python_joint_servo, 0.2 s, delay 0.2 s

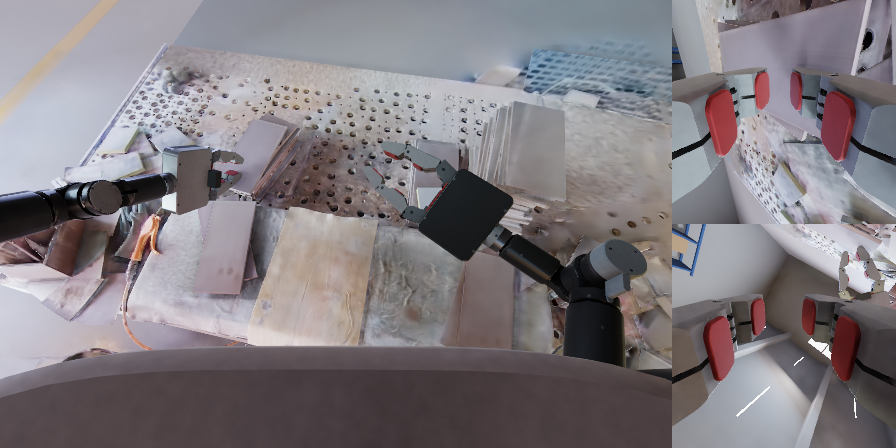R joints -90 121 -66 97 64 -74 -125, 517 -84 274, 66 75 0, -67 58 -47, 46. L joints 24 59 28 -49 56 0 -68, 658 294 68, 69 -25 -68, -64 24 -73, 32. Torso joints 188. Base. Camera 79 -3 805, 47 1 -88, 0 -100 -1
right.servo_j([-1.564, 2.111, -1.145, 1.700, 1.110, -1.287, -2.183])
right.gripper.move(0.046)
left.servo_j([0.413, 1.037, 0.480, -0.863, 0.972, -0.001, -1.182])
left.gripper.move(0.032)
torso.move(0.188)
base.move(0.000, 0.000, 0.000)

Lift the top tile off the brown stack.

right.gripper.move(0.050)
left.servo_j([0.257, 0.984, 0.703, -1.023, 0.943, 0.057, -1.294])
left.gripper.move(0.036)
